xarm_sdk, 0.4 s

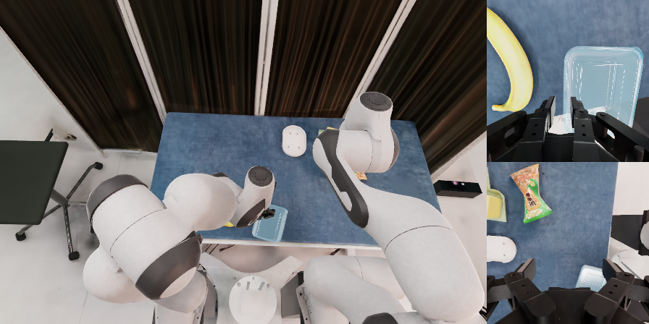R 336 -258 318, 1 -1 -100, -100 1 -1, 85. L 250 -12 95, -1 -1 -100, -28 -96 1, 21. Camera -108 41 1160, 48 0 -88, 1 -100 1
right.set_servo_cartesian([336.3, -258.4, 318.3, -179.2, -0.7, -90.8])
right.set_gripper_position(849)
left.set_servo_cartesian([249.6, -12.4, 94.7, 179.6, 0.4, -16.0])
left.set_gripper_position(207)

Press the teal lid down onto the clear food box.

left.set_servo_cartesian([250.9, -13.4, 95.2, 179.4, 0.1, -16.0])
left.set_gripper_position(206)
